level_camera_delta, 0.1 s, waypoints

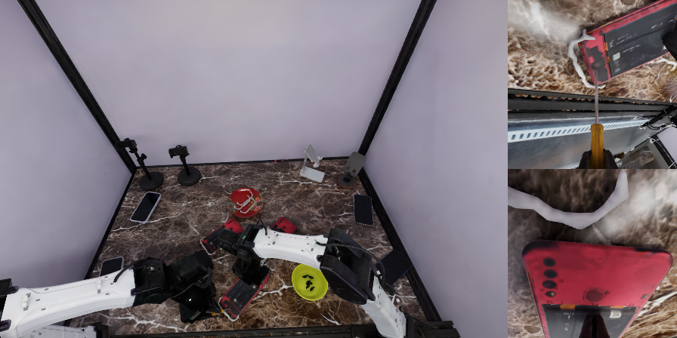R -41 804 232, -8 98 -19, 82 -4 -57, 0. L -129 724 135, 50 85 -18, 77 -34 54, 11. Camera 826, -2 73 68, 100 3 0

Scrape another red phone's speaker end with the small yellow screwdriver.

R516518503501501493500 L485520486498500505489
